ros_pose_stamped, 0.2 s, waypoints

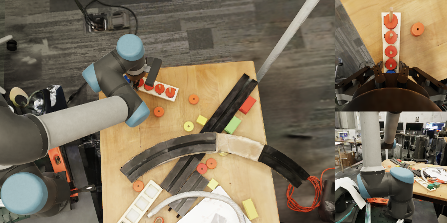R 386 327 32, 0 0 -100, -53 -85 0, 53. Camera 394 -101 1181, 6 25 -97, 98 -22 0
pose: {position: {x: 0.3864, y: 0.3273, z: 0.0319}, orientation: {x: -0.961, y: 0.277, z: 0.001, w: 0.002}}
gripper: {position: 0.0532}

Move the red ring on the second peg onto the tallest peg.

pose: {position: {x: 0.3864, y: 0.3273, z: 0.0319}, orientation: {x: -0.961, y: 0.277, z: 0.001, w: 0.003}}
gripper: {position: 0.0132}
